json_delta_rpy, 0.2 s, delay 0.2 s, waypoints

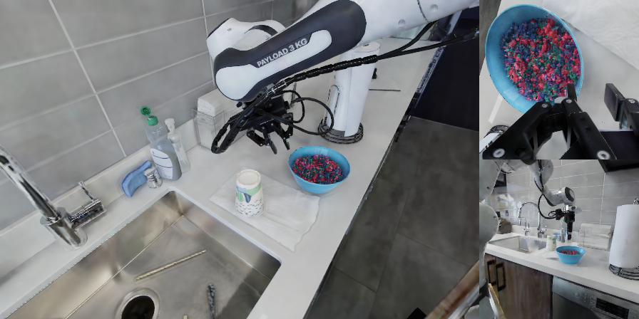R 565 134 289, -29 -34 -90, 57 69 -45, 35. Camera 159 492 700, 67 -36 -64, -52 -86 -5

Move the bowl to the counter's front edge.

{"arm": {"position": {"x": -16.6, "y": -20.4, "z": -46.4}, "rotation": {"roll": -0.3, "pitch": -0.5, "yaw": 0.0}}}
